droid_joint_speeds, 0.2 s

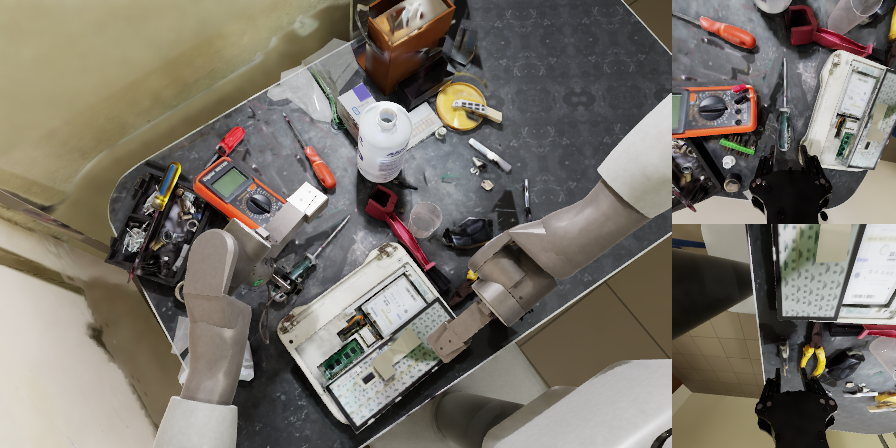R joints 113 10 -130 -120 102 63 1, 214 -104 77, -9 -26 -96, 99 6 -11, 35. L joints -71 47 79 -89 -7 58 -78, 440 202 86, -5 -17 -98, -94 -32 11, 45. Camera 261 194 985, 23 -13 -97, -53 -85 -1

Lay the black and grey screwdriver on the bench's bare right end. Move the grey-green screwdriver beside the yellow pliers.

[-0.02, -0.20, -0.03, -0.02, 0.12, -0.06, -0.14, 0.50, -0.20, -0.05, 0.33, 0.07, -0.27, -0.01, 0.21, 0.36]
